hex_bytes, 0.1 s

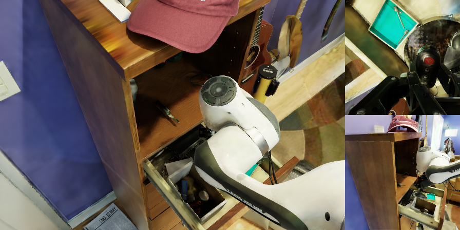R 157 794 452, 20 95 23, -98 19 8, 32. Camera 764, 1 83 56, 100 -1 0

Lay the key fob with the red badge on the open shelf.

7558687757CA768782FFF
